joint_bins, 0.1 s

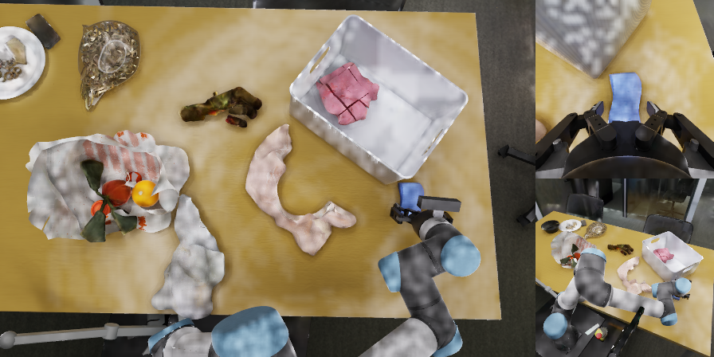R joints -238 -58 87 -132 -67 -59, 578 -485 25, 43 3 -90, 7 -100 0, 85. Camera 420 -98 1050, 17 2 -99, 16 -99 1

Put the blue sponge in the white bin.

128 128 128 128 128 128 135
